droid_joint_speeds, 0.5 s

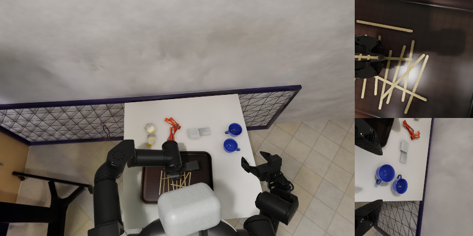R joints 18 -7 -29 -152 19 71 60, 377 -351 245, 79 19 -59, 24 -97 1, 92. L joints -81 15 -113 -94 84 66 10, 325 42 16, 0 0 -100, -99 -12 0, 4. Camera 73 20 1316, 44 -1 -90, -4 -100 -1

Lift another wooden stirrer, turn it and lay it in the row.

[0.00, 0.00, 0.00, 0.00, 0.00, 0.00, 0.00, 0.00, 0.14, 0.16, 0.27, 0.04, 0.52, 0.13, 0.59, 1.00]
